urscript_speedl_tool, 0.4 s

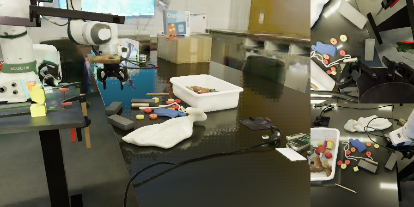R -202 346 1188, 3 100 2, -99 2 16, 82. Camera 463, 0 33 94, 100 0 0

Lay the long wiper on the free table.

speedl(in_tool([0.007, 0.004, 0.124, 0.00, 0.00, -0.02]), a=5)
rq_move(14)
